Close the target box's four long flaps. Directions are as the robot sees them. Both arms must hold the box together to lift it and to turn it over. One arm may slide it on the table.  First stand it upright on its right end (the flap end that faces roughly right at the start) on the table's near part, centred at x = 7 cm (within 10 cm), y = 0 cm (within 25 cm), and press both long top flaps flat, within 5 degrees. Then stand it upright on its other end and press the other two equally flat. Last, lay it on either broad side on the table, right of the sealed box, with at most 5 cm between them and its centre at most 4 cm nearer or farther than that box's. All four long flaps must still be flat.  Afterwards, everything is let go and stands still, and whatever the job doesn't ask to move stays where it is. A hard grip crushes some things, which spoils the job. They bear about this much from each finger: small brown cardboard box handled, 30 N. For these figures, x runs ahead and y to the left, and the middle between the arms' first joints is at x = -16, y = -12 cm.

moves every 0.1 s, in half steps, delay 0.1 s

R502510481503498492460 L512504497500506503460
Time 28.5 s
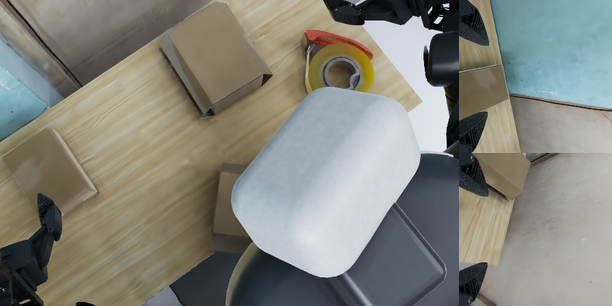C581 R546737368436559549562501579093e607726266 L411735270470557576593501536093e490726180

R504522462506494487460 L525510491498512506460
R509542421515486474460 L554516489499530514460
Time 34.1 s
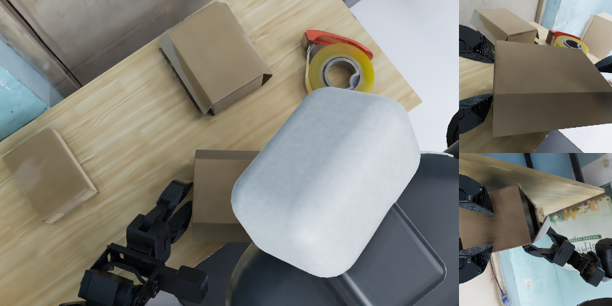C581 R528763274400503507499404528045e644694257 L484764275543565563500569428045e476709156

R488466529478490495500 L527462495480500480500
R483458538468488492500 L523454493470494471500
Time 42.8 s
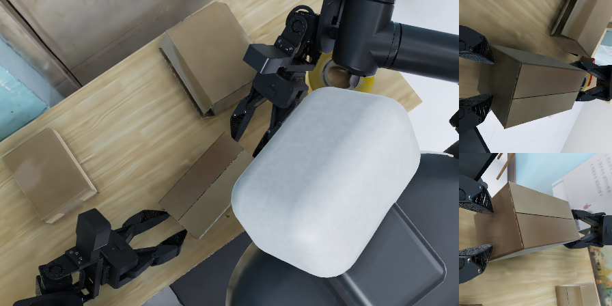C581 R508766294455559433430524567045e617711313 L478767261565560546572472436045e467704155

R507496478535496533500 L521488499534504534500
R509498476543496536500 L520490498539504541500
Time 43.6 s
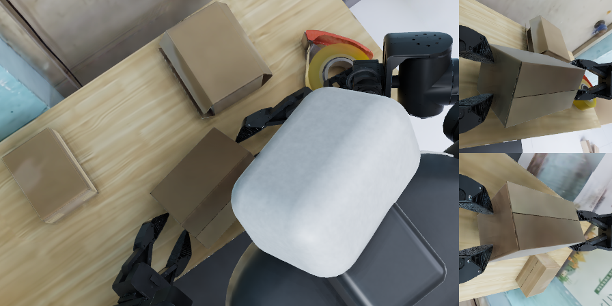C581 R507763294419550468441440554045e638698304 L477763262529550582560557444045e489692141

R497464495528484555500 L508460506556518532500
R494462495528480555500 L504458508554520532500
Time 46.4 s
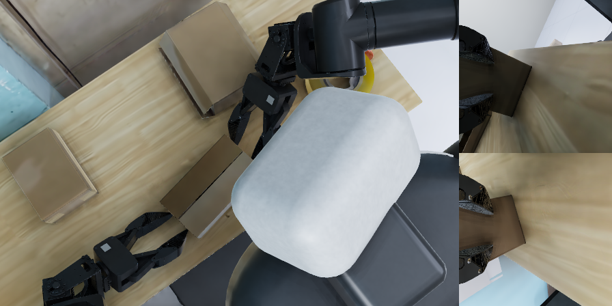C581 R508776294470568433568466435045e606699333 L478776262572545552432537563045e460704159

R494496485 L512494507
R494496485 L512494507
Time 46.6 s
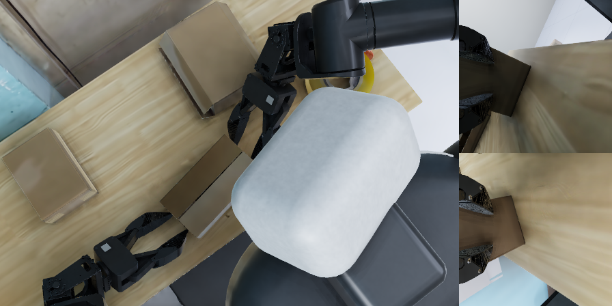C581 R508776294469568433568466435045e606700333 L478776262572545552432537563045e460704159

R494496485 L512494507
R494496485 L512494507
R495496483 L512494507
R495496483 L512494507
R504496495 L504494501
R513498506500498503500 L497494495
R520474513505500507500 L492492494495500491500
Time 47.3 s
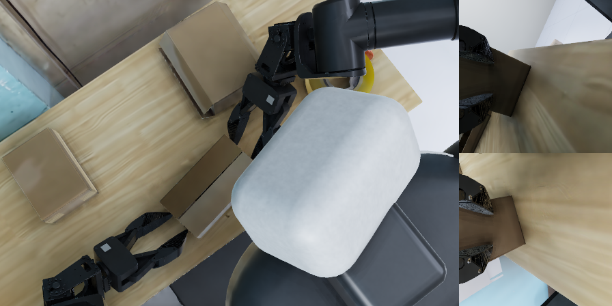C581 R508776294469567433569467435045e607699333 L478776262573544552432537563045e459704159

R522452517509500512500 L483494492486500486500
R510420510512498520500 L487492497477500477500
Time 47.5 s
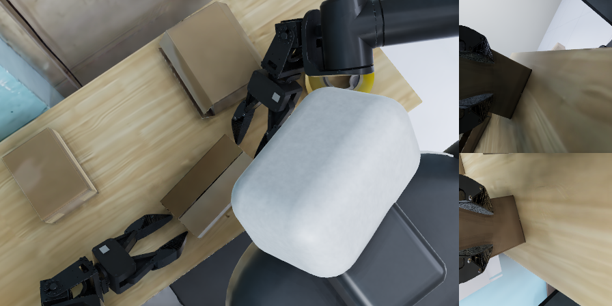C581 R511771296466568435570472434045e612695333 L477775260575542550434544561045e457704160

R503404502517498524500 L494492501471502472500
R483416476517498524500 L500496500469502468500
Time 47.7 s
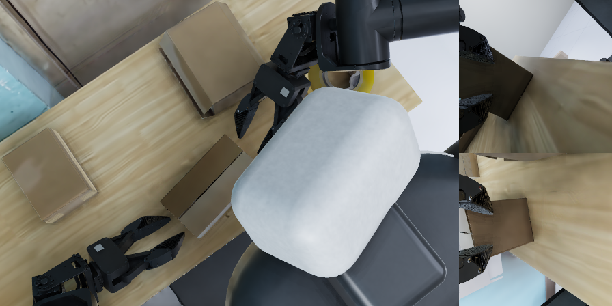C581 R511764297462568438572479433045e615692334 L477775260579540547438554558045e455705162

R468438457514498521500 L502496497468502467500
R456472437509496517500 L505504494468500470500
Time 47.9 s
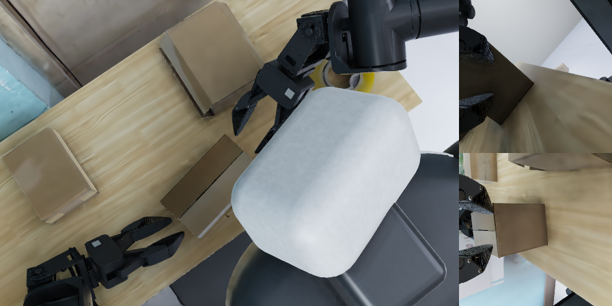C581 R507755293455569443573491433045e618689334 L478774259585533541449571549045e451706168

R447496435507498513500 L507506495471500472500
R466520450504498508487 L507506495476500476500
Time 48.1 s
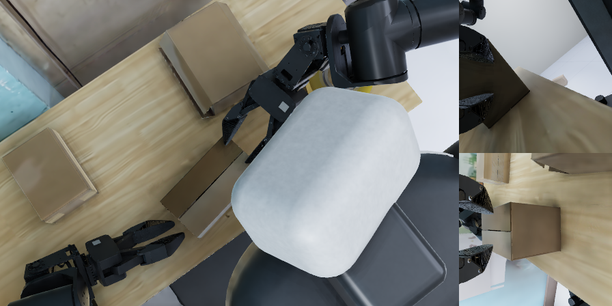C581 R501755288452568445574497432045e615692333 L478775258588529538456580540045e450708171

R485532473502500504487 L505506497480500480500e474500536
R498536496500502500485 L501504498488500486500e475494526
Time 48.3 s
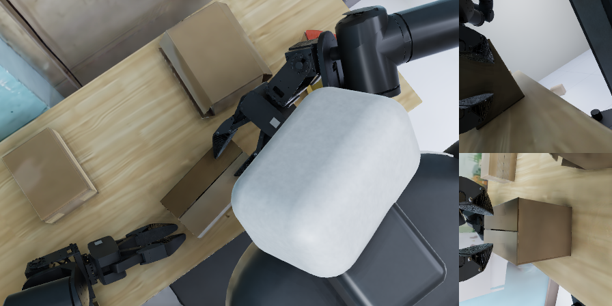C581 R499758285451568446574500433035e614695333 L480775258590523536464586535045e448708175

R501526498500500500491 L499508494491502493500
R503514502501500498495 L500502497495500496500
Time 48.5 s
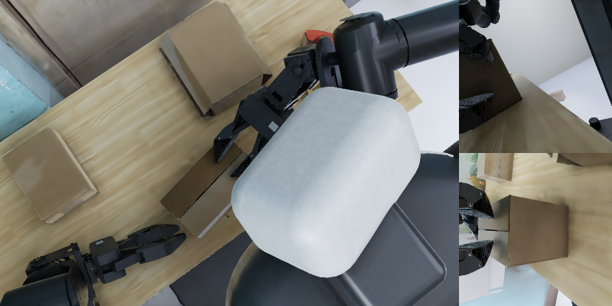C581 R499759285450568446574500433030e613696332 L479776257591523535466588532045e446708176

R503508500
R503508500
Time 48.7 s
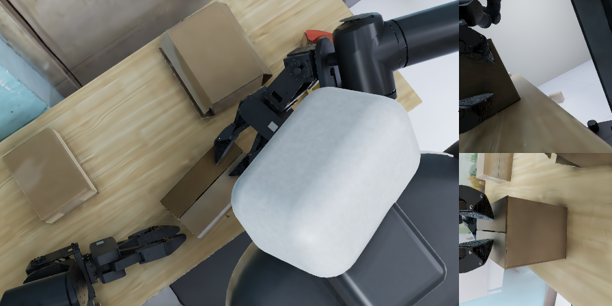C581 R499760285450568446574500433027e613696332 L480776257591522535467589531045e446708177

R504506501
R504506501
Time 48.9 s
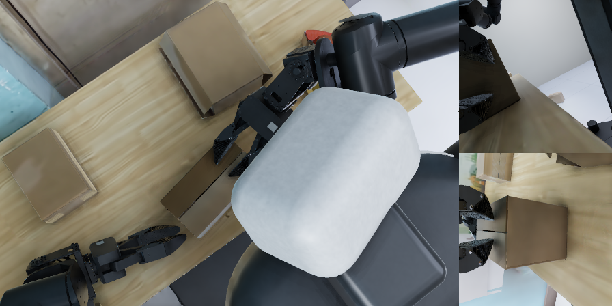C581 R499760285450568446574500433027e613696332 L479776257591522535467589531045e446708177

R504506501
R504508501
R504506501
R504506501
R508492509 L502500501498502499500
R510478516 L500500503
R521466532496502486500 L499500504497502495500
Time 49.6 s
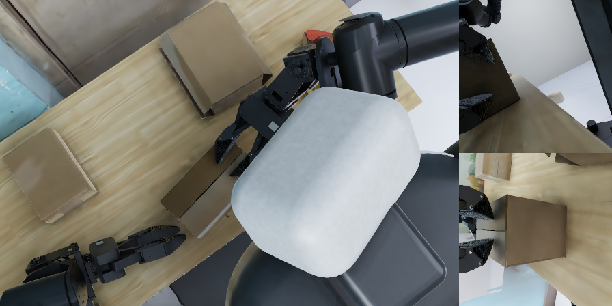C581 R500758286451568445574499433027e613695333 L479776257591522534467589531045e446708177

R531464542488502473500 L500500500493500492500
R536472548483502464506 L500502503493500492500e482494519
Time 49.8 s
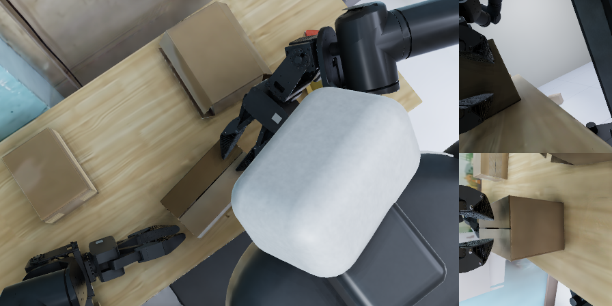C581 R504755289458570442573488433027e613693335 L479776257592520534469591529045e445708179

R538484545481502457506 L500500503493502492500e478492521
R530512529479498455509 L497504498494502495500
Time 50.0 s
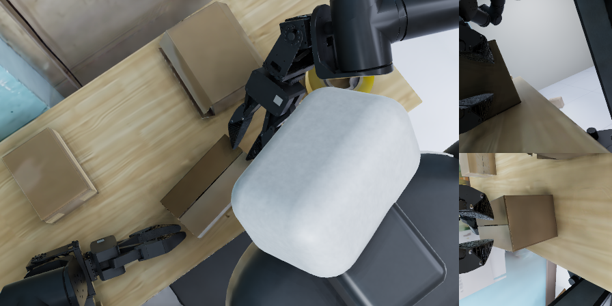C581 R508754292467571438570475434030e610692337 L480775258592518534472592528045e444708180

R523534516478496457506
R518572499474494452508
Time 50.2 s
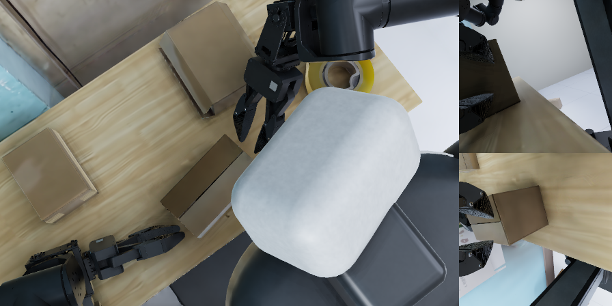C581 R511756294479570432566459437034e604692339 L479776258593518533473593526045e443708181

R512594491474492449506 L502498501
R501590483478492457507 L509498507e487492510
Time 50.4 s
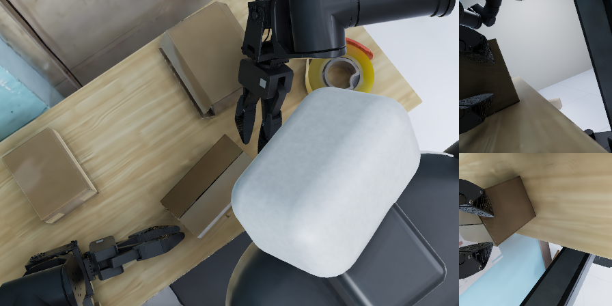C581 R513766293496564423557438446040e591696339 L479776258593518533473593526045e442707181

R491574483483494466500 L514498514e486492512
R487542484491496483500e431504497 L513504510
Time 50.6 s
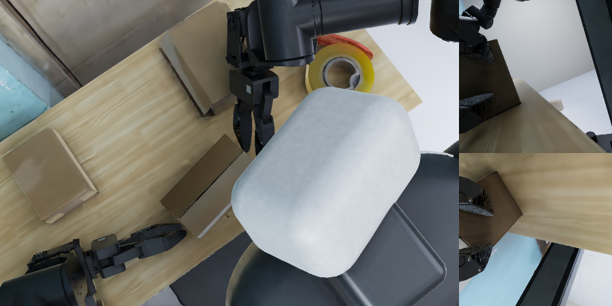C581 R513772292504560420552430450042e584699338 L480775259593517534474593526045e442707182

R486518486496498492500e459492503 L513502513
R487490494 L511488511
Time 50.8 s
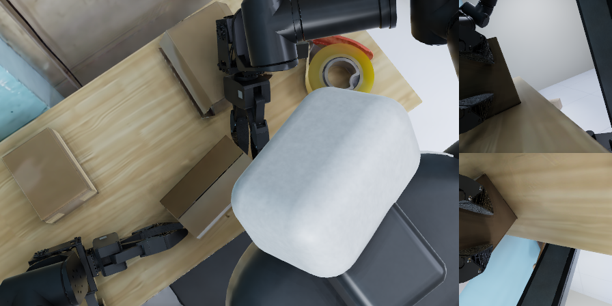C581 R512775291508557419547426452044e578699338 L481776259593518533473593525045e441707182

R500500500500500500500 L500500500500500500500
R500500500500500500500 L500500500
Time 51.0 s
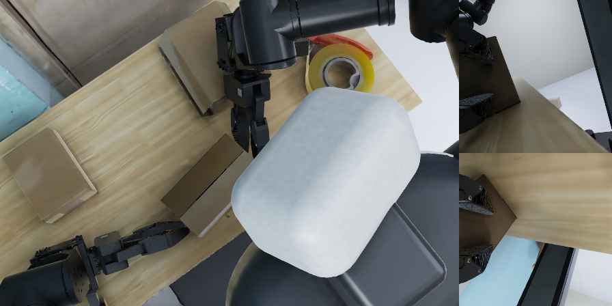C581 R512775292508558419547426452044e577699338 L481776260593519533472593525045e441707182

R504500501 L505500504
L505500504
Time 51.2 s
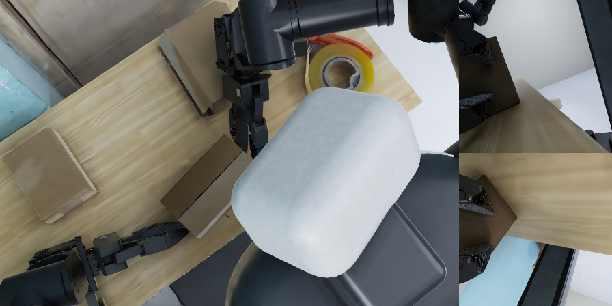C581 R512775292508558419547426452045e577699338 L481776259593518533473593525045e441707182

L503500502
hold
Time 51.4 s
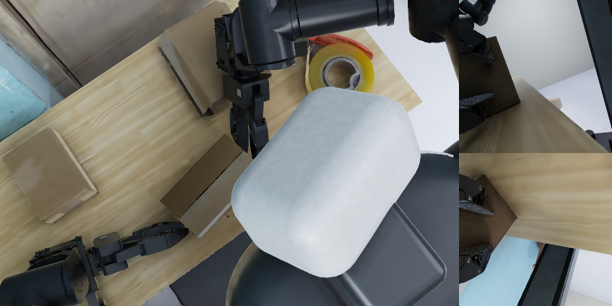C581 R512775292508558419547426452045e577699338 L481776260593518533473593525045e441707182

R500500497 L505498504
R498500493 L506498505
R495500491499500502500 L508496506
R491500488498498503500 L508496509503502500500
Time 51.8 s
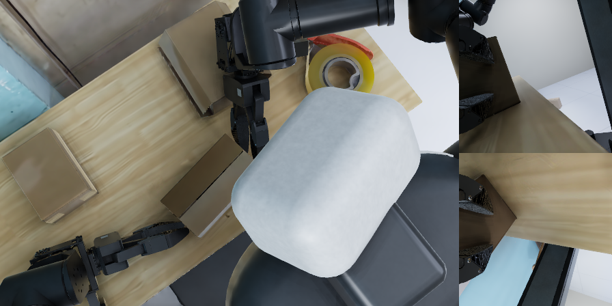C581 R512776292508558419546426451045e577699338 L481776260593519533473593524045e441707182

R490500487e491492505 L508496509
R491500485e489490507 L510494510
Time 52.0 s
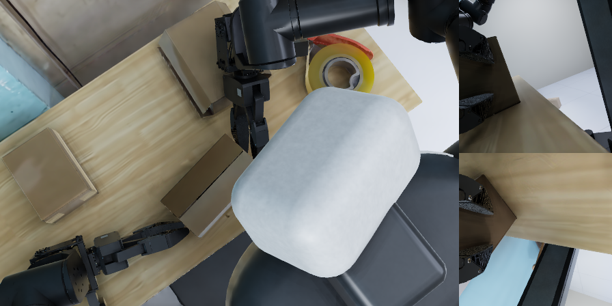C581 R512775292508558419546425452045e577698338 L481776260593519532472593525045e441707183

R490500487 L510494510e493496505
R490500487 L510494510e493496505
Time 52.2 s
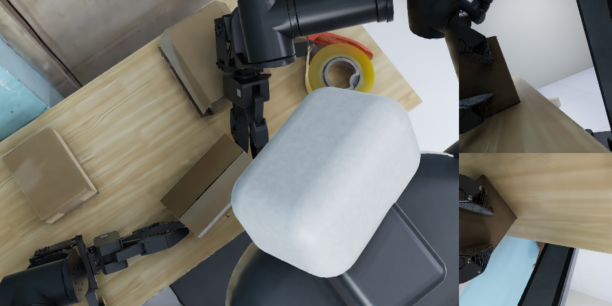C581 R512776292509558419546425452045e576697339 L481776260593519532472593525045e441706183

R490500487 L510494510
R490500487 L510494510
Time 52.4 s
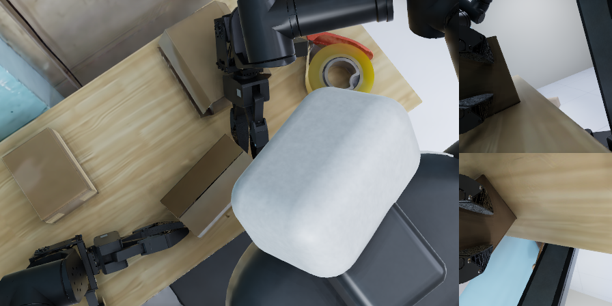C581 R512776292509558419546425452045e576697339 L481776260593519532472593525046e440706183

R490500487 L510494510
R490500487 L510494510
R490500487 L510494510
R490500487 L510494510
R490488487496498505500 L508484509
R490476490498498506500 L509472507
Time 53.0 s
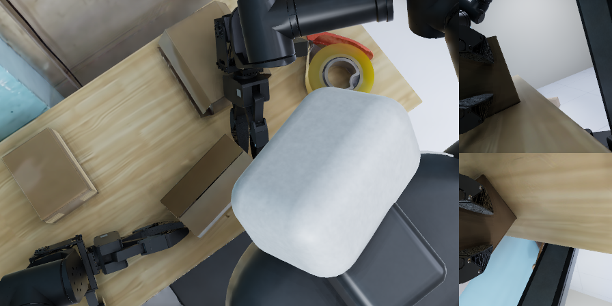C581 R512776292509558419546425452045e576697339 L481776260593520532472593524046e440705183

R490450490 L509446507
R486428492 L508428509
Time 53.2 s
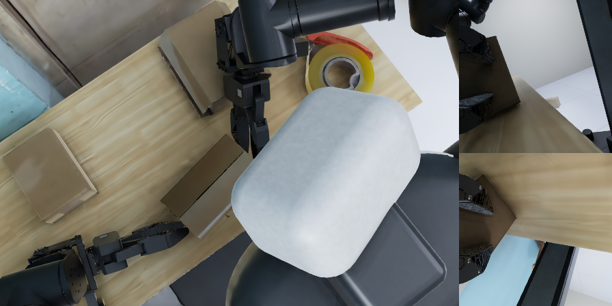C581 R513772291509558419546426452045e577695340 L481772259593520532472593524046e438703181

R486438492 L508438509
R489454489e496474515 L511452509
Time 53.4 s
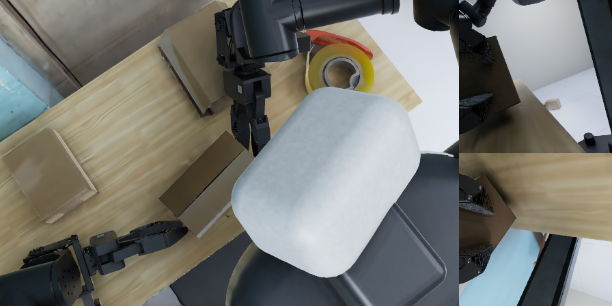C581 R512767292508558419547426452045e578693342 L481766260592520532472593524046e437700179

R490472487e494480511 L514472508
R490482490 L513482510
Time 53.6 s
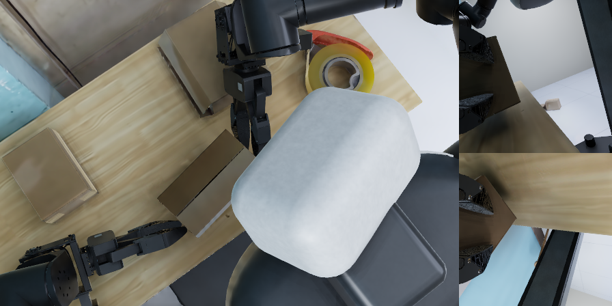C581 R512764292508558419546426451045e578691343 L481765260592520532471593524046e436699178

R490490487 L511486509
R491490485 L511488509
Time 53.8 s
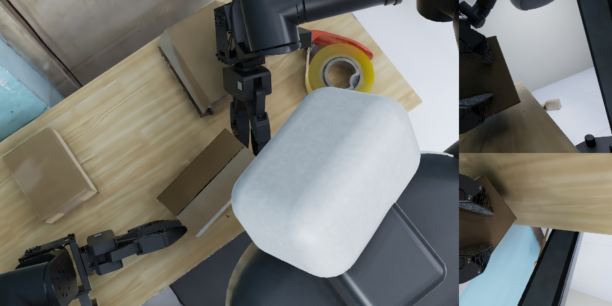C581 R512764292508558419547426451045e578691343 L481765260592520532471593524046e436699178

R491490485 L511488509
R491490485 L511488509
R491490485 L511488509
R491490485 L511488509
R490488487492504504500 L509488507505496494500
R489488489489508504500 L506488505505490491500
R482486491481520508500 L498486509504476485500
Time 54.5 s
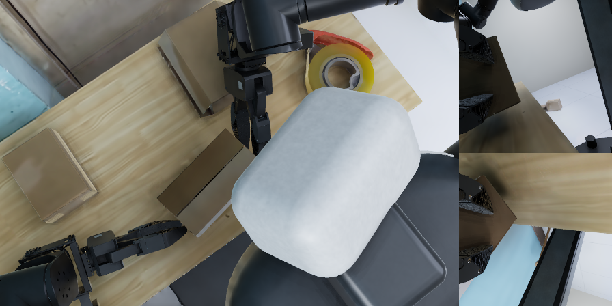C581 R512764292506556418545425452045e580691343 L481764260592518535472593524046e437699177

R479486491476530511500 L490486510505466481500
R477484490468540515500 L485484509506454477500
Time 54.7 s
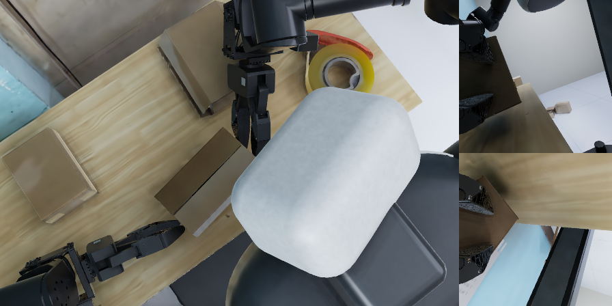C581 R511763292495550414542423452045e585693341 L479763261588513546475594522046e439698173

R475482490466548517500 L483482509505446474500
R472482491465552516500 L481482508501444473500
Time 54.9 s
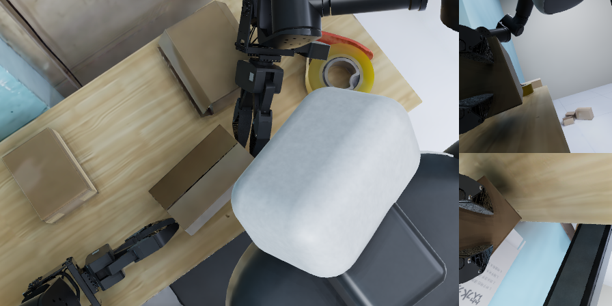C581 R509762292477540411538420454045e593696339 L476762262578504563479596520046e442697168

R471482492465552516500 L481482508501444473500
R472484493463552512500 L483482512497446475500
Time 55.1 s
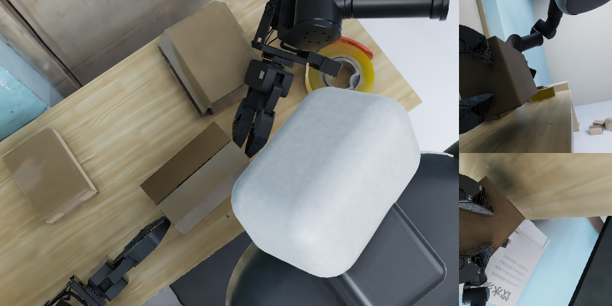C581 R505760292459528413534417457045e601699335 L472760264563498578484597516046e446696162

R471486495463552509500 L486482512494448475500
R467484500464552507500 L485480516490452477500
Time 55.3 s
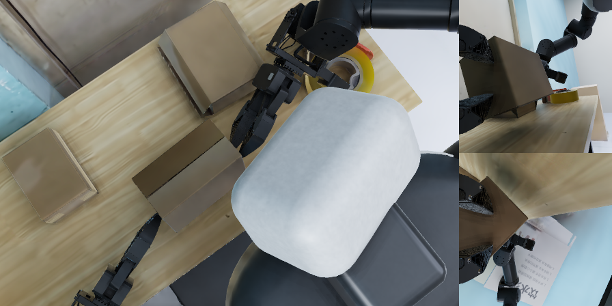C581 R503759292442516420529412462045e607701331 L468758266545495589489599511046e450695157

R468486502463552504500 L486480517486456476500e532474459
R465486506462552500500 L487478523483460479500e527470463
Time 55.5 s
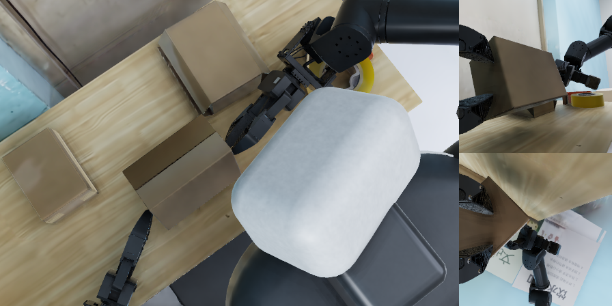C581 R499758294427505432524409468045e612704326 L463757268527497596495600504046e454692153

R468488505462550496500 L489480524480464480500
R465486508464548494500 L489476530478468480500
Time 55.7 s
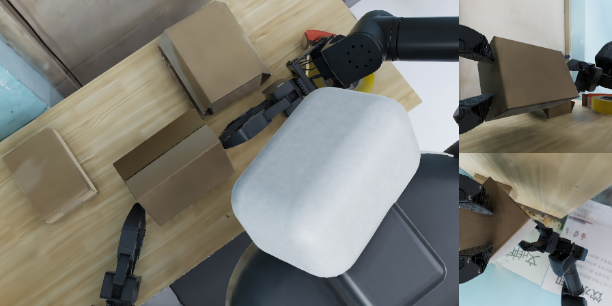C581 R496757296418500443518405474045e616705322 L460757270515502599500600498046e456690150

R463486512463548492500 L488474534475470480500
R459484513464548487500 L485472542472474481500
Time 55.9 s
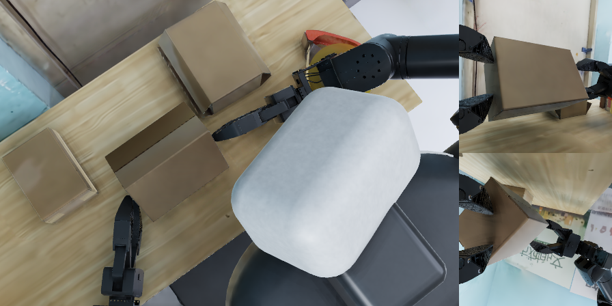C581 R492756299409497459511402482045e619707317 L456756273502512599507599488046e459688147

R457484512464546484500 L484472546472476481500
R455480515464542482500 L482470552471480482500
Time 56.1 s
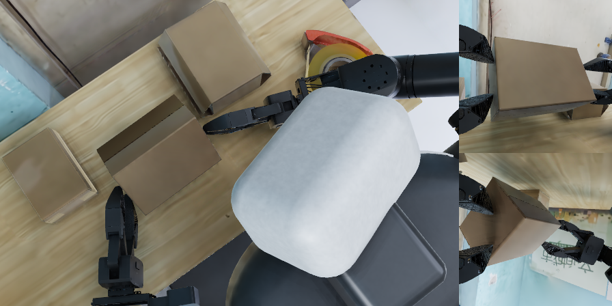C581 R488756303402499478503400493045e622708313 L452756276492524597516596477046e461687146

R452480516463542479500 L483470558469484481500
R447476522466540476500 L480464568469488481500
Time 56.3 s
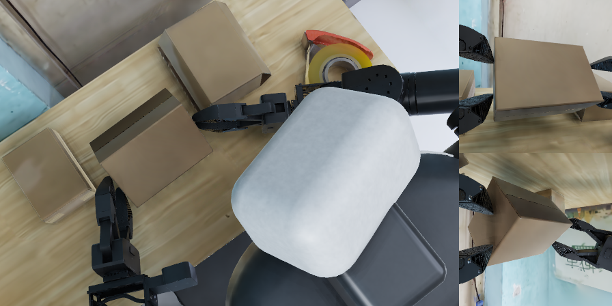C581 R482755309400508499492401508045e624710307 L447755281484542589527589463045e462690147

R445476521467536474500 L477466574469492481500
R438474527468534472500 L479468578470496476500
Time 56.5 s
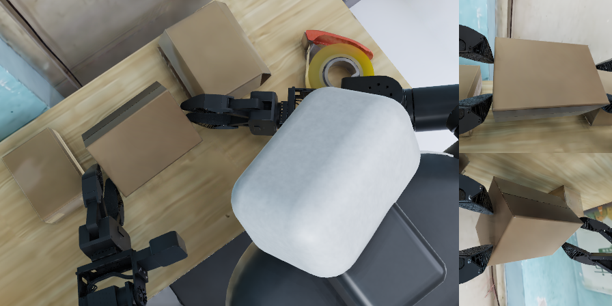C581 R478755314403521513482404521045e622714302 L442755286482555581535581453045e459695152

R433474526468532470500 L478472577469496475500
R431476527470526464500 L476478578467498474500
